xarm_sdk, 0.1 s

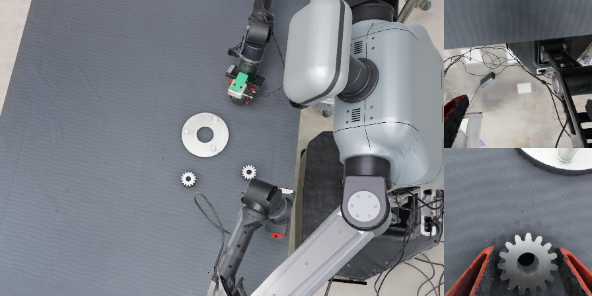R 268 -150 23, 17 47 -86, 94 -33 0, 45. L 116 221 154, -33 -2 -94, -13 -99 7, 90. Camera 263 444 1408, 3 -29 -96, -99 -11 0
right.set_servo_cartesian([267.5, -149.8, 22.5, -180.0, -30.2, 70.6])
right.set_gripper_position(419)
left.set_servo_cartesian([115.9, 220.6, 154.0, 175.8, 19.0, -8.8])
left.set_gripper_position(850)

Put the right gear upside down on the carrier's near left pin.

right.set_servo_cartesian([267.8, -150.0, 22.6, -180.0, -30.2, 70.6])
right.set_gripper_position(257)
